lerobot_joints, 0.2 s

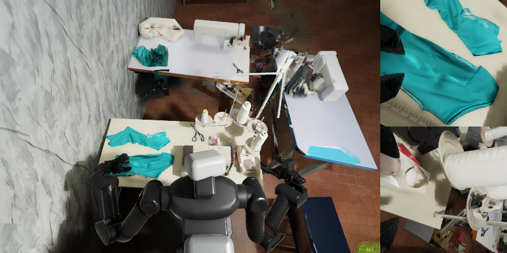R joints 31 -7 -59 -139 -3 44 78, 272 -435 190, 76 34 -56, 39 -92 -3, 92. L joints 36 35 46 -120 -16 16 -85, 275 477 110, 33 -30 -89, -87 -47 -16, 30. Camera -128 49 1408, 47 0 -88, -2 -100 -1
{"right_j1.pos": 31.1, "right_j2.pos": -6.7, "right_j3.pos": -59.2, "right_j4.pos": -139.1, "right_j5.pos": -2.5, "right_j6.pos": 43.6, "right_j7.pos": 78.2, "right_grip.pos": 100, "left_j1.pos": 36.3, "left_j2.pos": 34.5, "left_j3.pos": 46.4, "left_j4.pos": -120.2, "left_j5.pos": -16.2, "left_j6.pos": 15.5, "left_j7.pos": -85.0, "left_grip.pos": 32}

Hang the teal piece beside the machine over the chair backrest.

{"right_j1.pos": 31.1, "right_j2.pos": -6.7, "right_j3.pos": -59.2, "right_j4.pos": -139.1, "right_j5.pos": -2.5, "right_j6.pos": 43.6, "right_j7.pos": 78.2, "right_grip.pos": 100, "left_j1.pos": 41.2, "left_j2.pos": 37.4, "left_j3.pos": 46.1, "left_j4.pos": -119.0, "left_j5.pos": -19.5, "left_j6.pos": 8.2, "left_j7.pos": -84.9, "left_grip.pos": 32}
